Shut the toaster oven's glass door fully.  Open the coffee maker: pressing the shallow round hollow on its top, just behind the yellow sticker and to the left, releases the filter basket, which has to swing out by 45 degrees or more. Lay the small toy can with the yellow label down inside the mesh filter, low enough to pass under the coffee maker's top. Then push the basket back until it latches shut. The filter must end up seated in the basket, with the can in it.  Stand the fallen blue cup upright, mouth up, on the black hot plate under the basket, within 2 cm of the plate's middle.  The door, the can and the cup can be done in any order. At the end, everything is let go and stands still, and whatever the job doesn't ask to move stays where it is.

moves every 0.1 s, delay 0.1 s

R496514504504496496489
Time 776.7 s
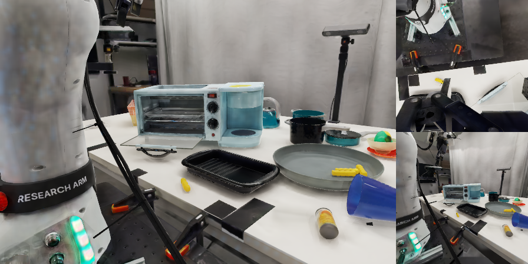C516 R457476415480593469439513578088e426407326

R493528509508492492489
R492529508508491492492
R491535505510489489489
R492537504512488487489
R496530501511490489492
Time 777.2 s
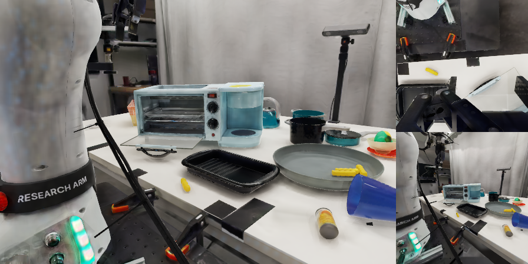C516 R453486421490597477433511573065e424408323

R495533501512489488489
R496535503513488487489
R498529502511489488492
R496533502511488487490
R496535505512487486489
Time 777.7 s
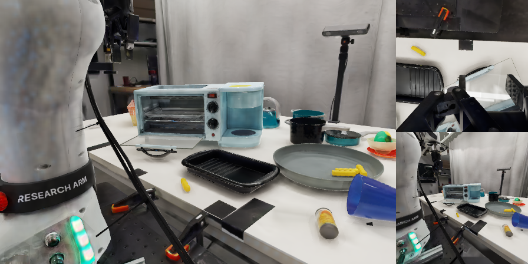C516 R449499424504599489425510566052e419410317

R498529504511489488492
R497532504511489488489
R497533506513488487489
R499527504511490489492
R498530504511489487489
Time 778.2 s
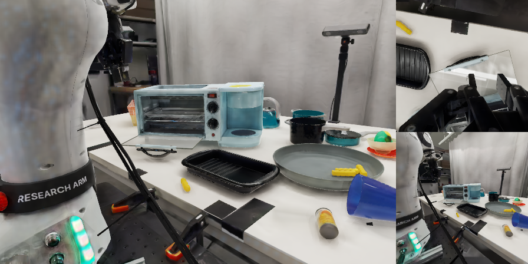C516 R446513428517598504418512556032e416412312

R497532507512488486489
R498526506511490488493
R497529506511491488490
R497527507511492489490
R496527508511492490492
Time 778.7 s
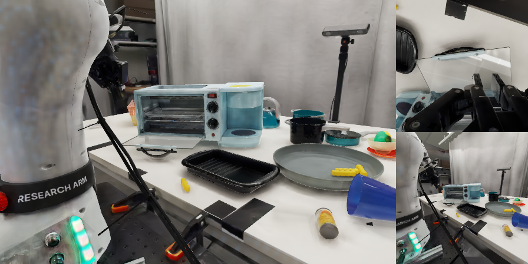C516 R443524431528594520413516547011e414414311

R498520505507495492500
R500517505506496494489
R501514507505496494489
R501514508505496495492
R501514507505497495500
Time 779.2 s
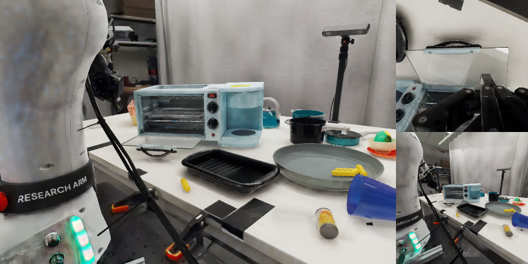C516 R441531433534589529411520541000e411414313

R500512506504498496500
R500511505504498496500
R500510505504498497500
R501509505504498497500
R501508505503498497500
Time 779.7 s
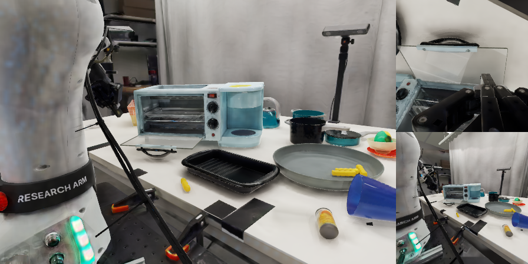C516 R440535434536587535410522539000e408415317

R502506504502499498500
R502503503
R502501503
R501501502
R501501502
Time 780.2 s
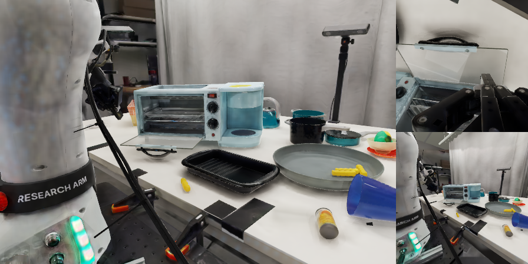C516 R441536435537586536410523538000e406415319

R501501502
R502501502
R502500501
R501500501
hold
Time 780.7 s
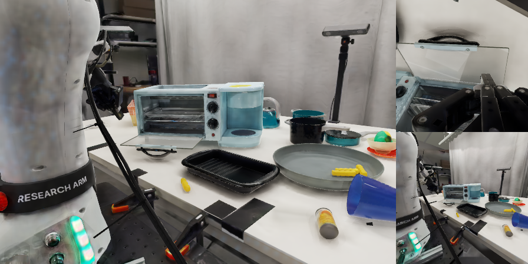C516 R441536435537585536410523538000e405415320

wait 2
R499515497
R498529495
R497542492
R498537492
R499539495
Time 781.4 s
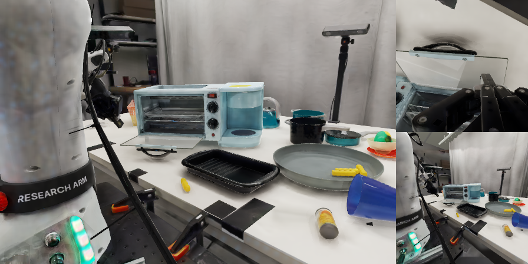C516 R440546433538585537411524538000e402416328

R499540499
R500536501
R502535508
R502534515
R504528521
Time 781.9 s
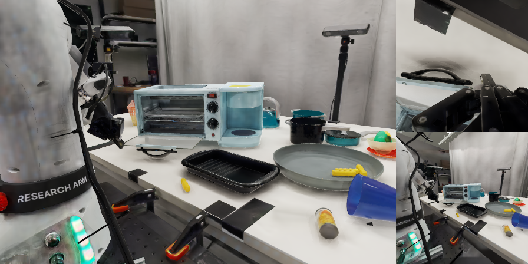C516 R439561432536586536410522538000e395420344

R507522523
R509510524501501497500
R508502523502501497500
R506488519502500497500
R505476515502499498500
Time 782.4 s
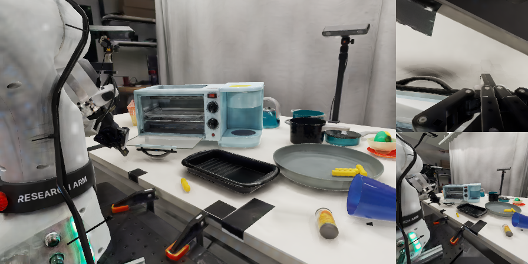C516 R441566438535587535410520539000e395422355

R506464514502498500500
R505455513501497502500
R507445522502495506500
R509440529503494510500
R511440539504492513500
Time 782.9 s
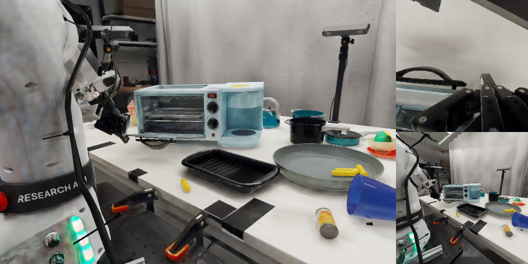C516 R442552441531587539408517537000e404416348

R513443546503492514500
R515453552502492514500
R515460556501492513500
R513472554500493510500
R511482547499494507500
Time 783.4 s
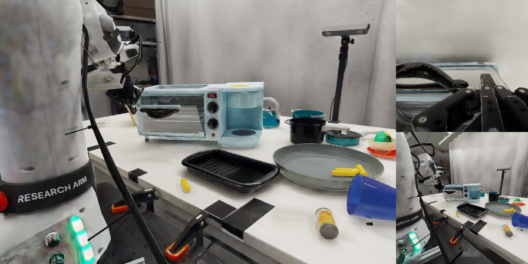C516 R448534457514587547404499530000e427406345

R508489539499496504500
R505492531499497503500
R504493526499497501500
R504493523
R505494521
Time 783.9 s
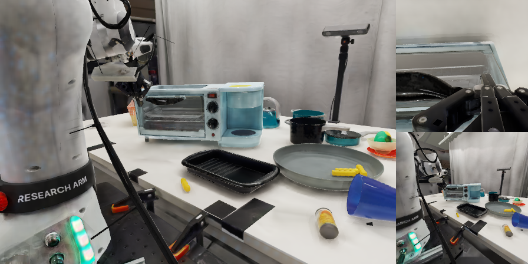C516 R450532466509588547404495527000e437406351

R505494520
R505494519
R504495518
R504495518
R504495515
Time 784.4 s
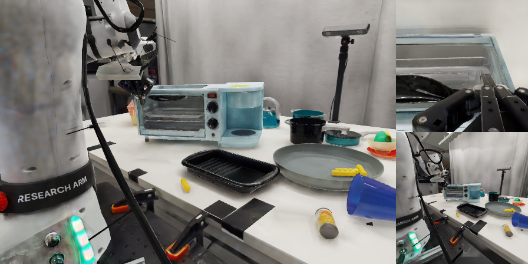C516 R451532470508588547403495525000e440406354

R503495512
R503496509
R502495508
R502495508
R502495508
